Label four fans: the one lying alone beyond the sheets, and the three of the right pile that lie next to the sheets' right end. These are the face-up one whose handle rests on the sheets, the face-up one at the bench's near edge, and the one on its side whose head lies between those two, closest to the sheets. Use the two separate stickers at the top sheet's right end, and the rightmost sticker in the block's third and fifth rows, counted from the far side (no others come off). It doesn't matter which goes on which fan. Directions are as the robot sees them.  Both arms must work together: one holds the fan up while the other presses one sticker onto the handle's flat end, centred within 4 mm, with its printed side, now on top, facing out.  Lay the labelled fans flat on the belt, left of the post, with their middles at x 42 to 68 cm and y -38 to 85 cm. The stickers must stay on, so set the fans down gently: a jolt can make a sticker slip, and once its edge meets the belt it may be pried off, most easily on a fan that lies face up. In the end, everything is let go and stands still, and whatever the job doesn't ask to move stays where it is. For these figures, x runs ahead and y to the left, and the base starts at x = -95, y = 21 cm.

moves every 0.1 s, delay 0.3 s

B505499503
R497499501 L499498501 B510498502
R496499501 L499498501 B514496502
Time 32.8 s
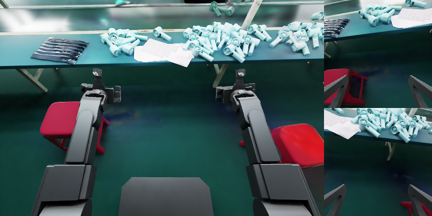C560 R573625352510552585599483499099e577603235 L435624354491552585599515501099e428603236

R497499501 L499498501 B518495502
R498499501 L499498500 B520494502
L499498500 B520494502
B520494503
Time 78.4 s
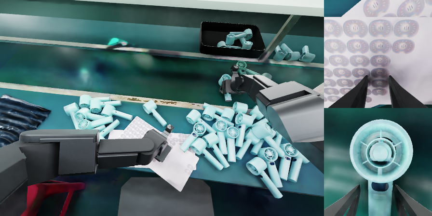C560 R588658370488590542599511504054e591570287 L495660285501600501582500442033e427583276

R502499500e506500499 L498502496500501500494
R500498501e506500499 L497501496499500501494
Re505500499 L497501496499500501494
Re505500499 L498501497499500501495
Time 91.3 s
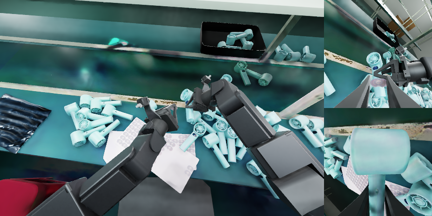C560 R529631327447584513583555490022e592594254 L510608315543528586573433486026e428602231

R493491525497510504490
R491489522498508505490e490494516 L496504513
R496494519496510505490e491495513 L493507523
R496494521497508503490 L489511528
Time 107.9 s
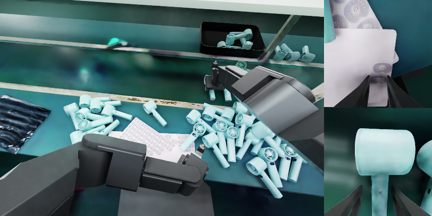C560 R568657371499597526600500502046e576566296 L526660265500600499583500444027e458591274

R499461498503498501500 L500499503
R493465503505496502500 L499499503
R489469495504499503500 L501495504
R488474481501502503500 L502492506
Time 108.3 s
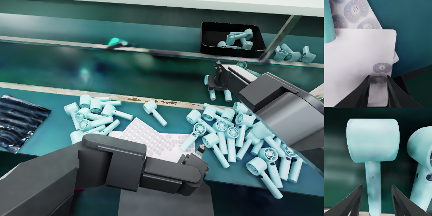C560 R570652367502598522600498498046e585570290 L526660265500600499582500443027e458591274

R490481482502500503500 L503491506
R488487479503502503500 L503485506
R484490472502506504500 L504479507
R479494465502505505500 L507473509503502498500
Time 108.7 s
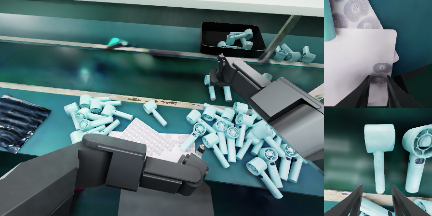C560 R567641364500597524600501496046e593573283 L525660264499600499582500443027e458590275

R480495464501505505500 L506472510506502496500
R481491466502505505500 L504472510508503495500
R481490467502505505500 L501473507507504496500
R480493464501506505500 L497476511510505495500
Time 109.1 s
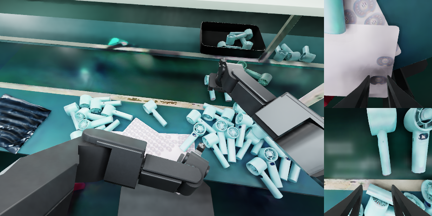C560 R564638355500597526599504486046e596579275 L524657264496600497583502444027e459589277

R480494464502506505500 L496478513513505494500
R478494464501505506500 L491481510512505495500
R476493464501505506500 L493480510512506494500
R474492465501505506500 L493479512513505494500e484496503
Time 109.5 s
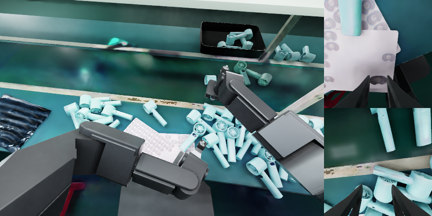C560 R558636340498596528595510472046e597586264 L522649267501599510581505442027e456586281

R471493464501505506500 L492480511513505494500e482498500
R469494463501504507500 L490484506510504495500
R467494461501504508500 L491483505511505494500
R469495461500505507500 L494481506511505494500e481501494
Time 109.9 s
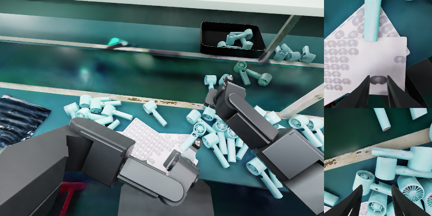C560 R554633328499595530590514459046e597591256 L517643272508596528579512439027e450584282

R467495461500504507500 L492481507512504495500e477502491
R467494462500503507500 L489486504510502495500
R468495460500503507500 L492485502510504494500
R469496461500504507500 L491482504511505494500e473502486
